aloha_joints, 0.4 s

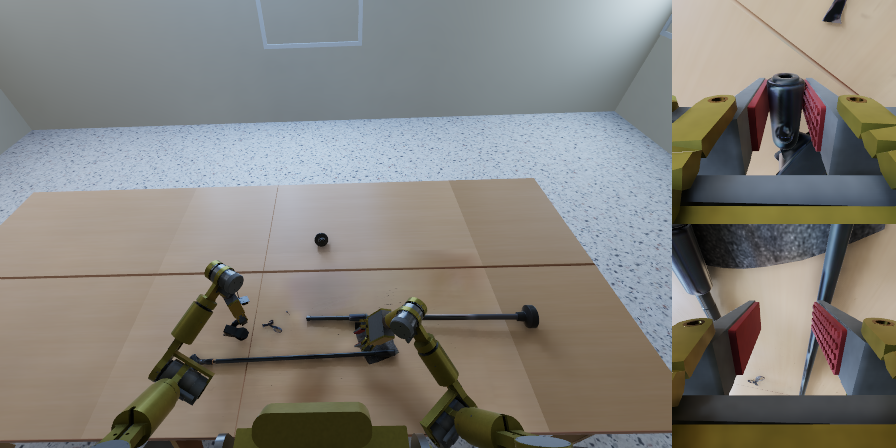R joints -67 102 -129 107 18 -105 -43, 467 -93 80, 17 44 -88, -98 -1 -19, 39. L joints -134 -86 124 -78 -25 109 20, 566 352 65, 7 1 -100, -82 -58 -6, 24. Camera -71 -44 1213, 70 2 -71, -1 -100 -3
[-2.338, -1.495, 2.172, -1.366, -0.440, 1.910, 0.355, 0.29, -1.177, 1.788, -2.246, 1.860, 0.318, -1.836, -0.753, 0.47]

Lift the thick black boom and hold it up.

[-2.291, -1.483, 2.159, -1.325, -0.398, 1.839, 0.316, 0.00, -1.194, 1.923, -2.485, 1.697, 0.218, -1.690, -0.586, 0.47]
